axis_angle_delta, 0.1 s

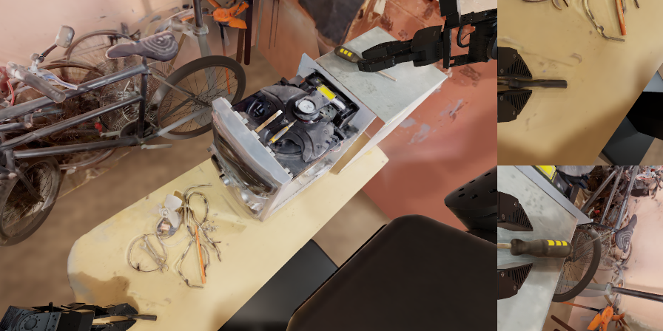R 407 -554 310, 72 34 -61, 38 -92 -6, 42. L 298 377 19, -34 -39 -85, -74 67 -1, 15. Camera 172 54 816, 33 -26 -91, -62 -78 0

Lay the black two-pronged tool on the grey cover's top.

right rotation: -0.15 0.79 -0.59 0.1; gripper: 4.2
left position: -0.2 -0.1 -0.2; rotation: 0.30 0.90 -0.31 0.4; gripper: 0.0
